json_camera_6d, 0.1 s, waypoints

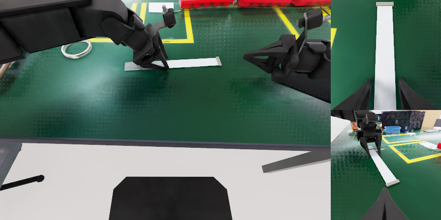R 219 -140 386, -92 -18 34, 33 -82 47, 0. L -3 -143 436, 64 33 69, 8 87 -49, 42. Base. Camera 321, 0 -50 -87
{"right": {"position": [0.219, -0.140, 0.386], "rotation": [-0.200, -0.545, -0.814, 0.330, -0.820, 0.467], "gripper": 0.000}, "left": {"position": [-0.003, -0.143, 0.436], "rotation": [0.762, -0.371, -0.531, 0.081, 0.868, -0.490], "gripper": 0.042}, "base": [0.000, 0.000, 0.000]}

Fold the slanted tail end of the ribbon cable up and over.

{"right": {"position": [0.219, -0.141, 0.387], "rotation": [-0.195, -0.535, -0.822, 0.333, -0.824, 0.458], "gripper": 0.000}, "left": {"position": [-0.003, -0.143, 0.436], "rotation": [0.767, -0.375, -0.520, 0.084, 0.863, -0.497], "gripper": 0.037}, "base": [0.000, 0.000, -0.001]}
